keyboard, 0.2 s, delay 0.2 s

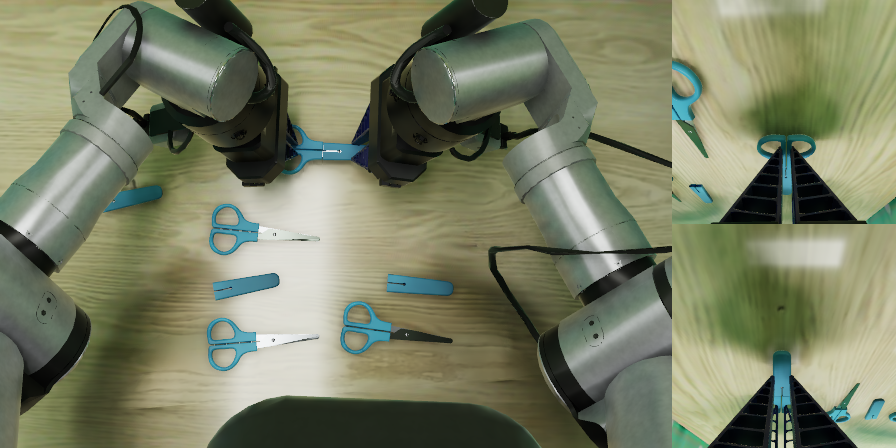R 26 1110 301, -31 95 1, -3 0 -100, 17. L -51 1114 305, 25 97 -1, 3 1 100, 10. Camera 1136, 0 98 19, 100 0 0

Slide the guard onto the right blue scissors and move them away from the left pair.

R> a3 r1 x17 L> d1 x10
